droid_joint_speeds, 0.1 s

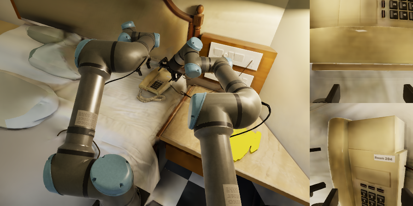R joints 119 -19 30 -121 -63 40, 726 435 324, 8 54 -84, -10 -83 -54, 87. L joints 110 -30 46 -101 -108 118, 751 584 287, 2 -34 -94, -99 12 -6, 88. Camera -211 -3 1047, 65 35 -68, 48 -88 0

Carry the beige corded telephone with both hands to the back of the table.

[0.00, 0.22, -0.20, -0.02, 0.00, 0.00, 0.00, -0.02, 0.04, 0.13, -0.17, 0.00, -0.02, 0.00]
